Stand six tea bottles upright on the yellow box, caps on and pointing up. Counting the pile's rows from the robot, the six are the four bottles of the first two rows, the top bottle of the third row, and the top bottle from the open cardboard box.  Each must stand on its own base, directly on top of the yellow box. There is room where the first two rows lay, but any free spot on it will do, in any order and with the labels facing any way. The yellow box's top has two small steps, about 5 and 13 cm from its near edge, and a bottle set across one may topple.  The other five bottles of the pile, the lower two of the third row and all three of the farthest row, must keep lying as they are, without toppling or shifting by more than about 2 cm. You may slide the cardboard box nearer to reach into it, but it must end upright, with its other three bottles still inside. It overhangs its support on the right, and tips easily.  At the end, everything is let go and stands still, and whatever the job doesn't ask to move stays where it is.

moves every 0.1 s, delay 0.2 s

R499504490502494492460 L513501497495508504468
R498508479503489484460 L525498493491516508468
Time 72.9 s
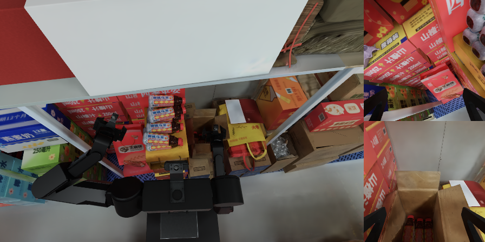C563 R545794393495535593600500505099e563805276 L412726366494560580588541476099e353717286

R501517468502486477469 L535492495491520508480
R500517466503484475490 L535491495489521509500e507482533
R497514466503483475500 L536494495488522510500e509462529
R497513466503483475500 L531493495489520512500
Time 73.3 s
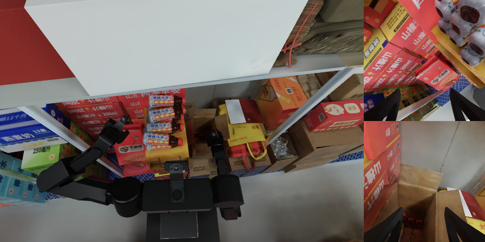C563 R545796386488530595595477520054e573802269 L424728361505573568573543447065e355717294

R497513466503483476500 L536500494487521511500
R496513466503483476500 L542503494488522511500
R496513467504483476500 L545509493487521511500
R494513467504483477500 L548513491487522511500
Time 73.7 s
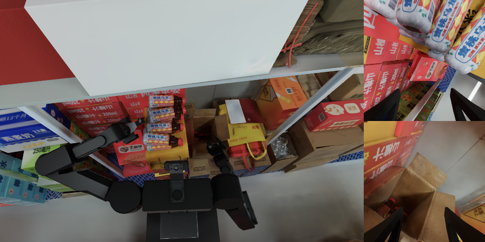C563 R544801375476529593575445537054e589793260 L439729357513587548544538419066e360703308

R495518469503483476500 L550517491487522512500
R495520472503483476500 L550520490487521511500e553472554
R496526479503483477500 L543516493490517509500
R497532484502483477500 L535513496493513508500
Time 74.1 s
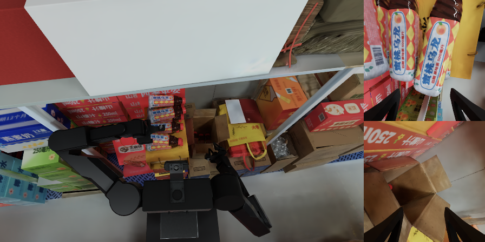C563 R543806364465531588541420545054e601783257 L459736352512597523510522403066e374692329

R501535488501487480500 L519506499496506504500e525480513
R502529492501489484500 L506501502e511476497
R501517496500494491500 L495495506503498501500
R501506500500498496500 L497495505502497499500
